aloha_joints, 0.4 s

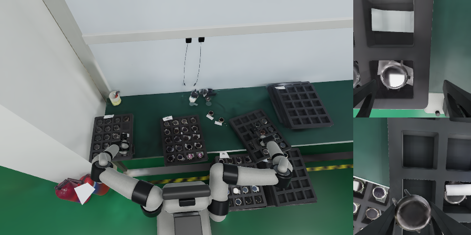R joints -34 93 -50 -92 54 30 -33, 333 -535 76, 26 8 -96, 33 -95 1, 39. L joints -79 56 -109 -78 112 29 7, 375 363 49, 21 1 -98, 1 -100 -1, 80. Camera -90 33 1316, 49 -3 -87, -9 -100 -1
[-1.378, 0.984, -1.911, -1.369, 1.953, 0.498, 0.127, 0.89, -0.586, 1.616, -0.873, -1.599, 0.939, 0.530, -0.568, 0.43]

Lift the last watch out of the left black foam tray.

[-1.406, 0.967, -1.966, -1.362, 1.977, 0.469, 0.111, 0.89, -0.556, 1.593, -0.861, -1.553, 0.911, 0.489, -0.589, 0.31]
